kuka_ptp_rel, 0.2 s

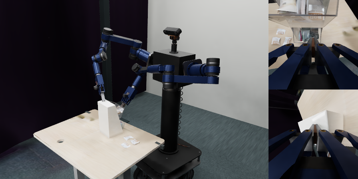R joints 7 40 -88 -55 -45 -122, 556 -110 265, 17 62 -76, -20 -74 -65, 0. L joints -14 114 -54 119 -82 76, 407 -98 156, 66 2 -75, 4 -100 1, 0. Torso joints 30. Base. Camera 1344 1296 923, -57 -75 -34, -80 61 0

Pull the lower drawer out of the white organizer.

L: PTP_REL {A1 5.49, A2 7.16, A3 10.60, A4 7.03, A5 2.24, A6 2.13}
